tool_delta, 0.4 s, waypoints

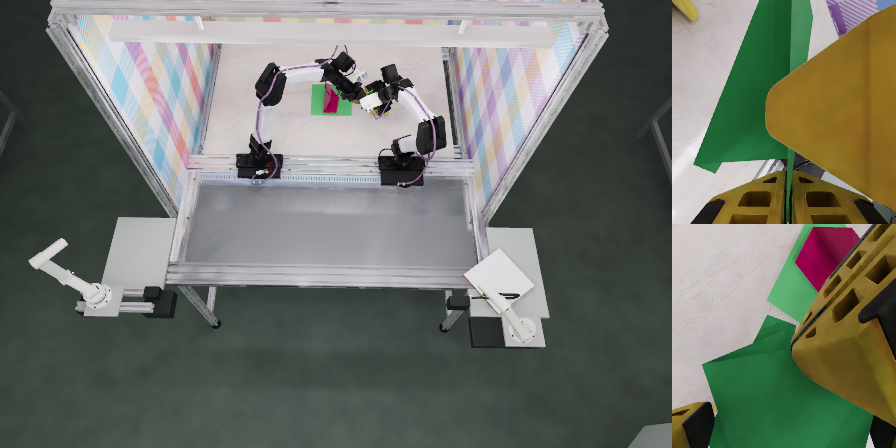R 160 1525 1363, -43 79 43, -45 -60 66, 78. L 123 1518 1351, 74 64 -21, 50 -73 -47, 2. Camera 1700, 0 89 45, 100 0 0

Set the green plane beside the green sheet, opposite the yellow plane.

R498499488499500499511 L500499499500498500498
